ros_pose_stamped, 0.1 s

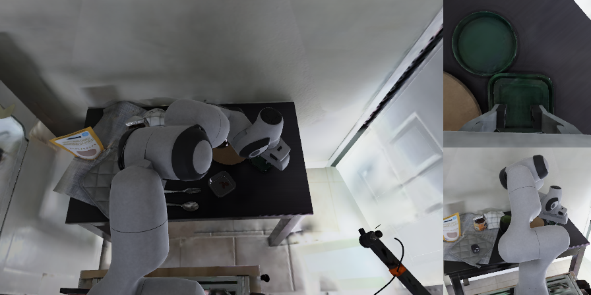R 514 -319 23, -2 -2 -100, -67 -74 3, 30. Camera 1 -162 1105, 46 0 -89, 0 -100 0
pose: {position: {x: 0.5144, y: -0.3192, z: 0.0233}, orientation: {x: 0.934, y: -0.358, z: -0.008, w: 0.011}}
gripper: {position: 0.0303}

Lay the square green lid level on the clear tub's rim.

pose: {position: {x: 0.5186, y: -0.3181, z: 0.0184}, orientation: {x: 0.933, y: -0.361, z: -0.002, w: 0.001}}
gripper: {position: 0.0308}
